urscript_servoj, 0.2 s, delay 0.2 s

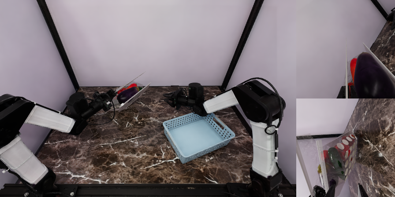R joints 30 118 63 39 -29 82, 458 -86 131, 55 80 -23, -14 -19 -97, 29. L joints -23 92 32 64 16 44, 387 184 220, 77 -63 6, -42 -58 -70, 1. Camera -180 8 658, 77 1 -64, 0 -100 -1
servoj([0.5268, 2.0643, 1.1002, 0.6888, -0.5084, 1.4336]) # right
rq_move(177) # right
servoj([-0.4065, 1.6103, 0.5570, 1.1234, 0.2783, 0.7681]) # left
rq_move(251) # left

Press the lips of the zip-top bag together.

rq_move(174) # right
servoj([-0.2477, 1.6601, 0.6391, 1.1037, 0.4396, 0.4913]) # left
rq_move(255) # left
